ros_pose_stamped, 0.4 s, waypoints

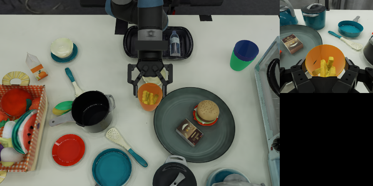R 572 -27 69, 84 -1 -54, 0 -100 1, 73. Camera 924 -56 743, -47 0 -88, 0 100 0
pose: {position: {x: 0.5716, y: -0.0266, z: 0.0687}, orientation: {x: 0.878, y: 0.003, z: 0.478, w: 0.005}}
gripper: {position: 0.0734}

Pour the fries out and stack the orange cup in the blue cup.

pose: {position: {x: 0.5703, y: -0.0253, z: 0.1038}, orientation: {x: 0.880, y: 0.002, z: 0.475, w: 0.002}}
gripper: {position: 0.0334}
